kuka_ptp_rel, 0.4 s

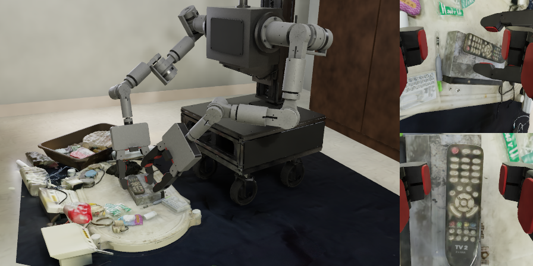R joints 148 -99 25 7 -104 56 -74, 580 -134 78, 6 31 -95, 98 -17 0, 106. L joints -100 -85 141 -90 -21 51 -56, 571 14 176, 32 -60 -73, -1 -78 63, 106. Torso joints 103. Base. Camera 1263 1441 953, -52 -78 -34, -83 55 0

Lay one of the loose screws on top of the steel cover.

R: PTP_REL {A1 -0.28, A2 4.67, A3 -1.00, A4 10.08, A5 -2.16, A6 3.12, A7 6.24}
R: GRIP(106.0)
